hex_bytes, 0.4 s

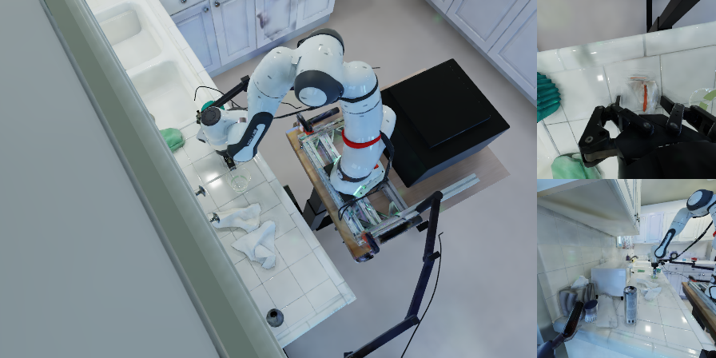R -161 1347 621, 8 100 4, 37 0 -93, 87. Camera 1351, 0 93 37, 100 0 0

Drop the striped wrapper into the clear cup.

8047FA8017FF7FB8081EA
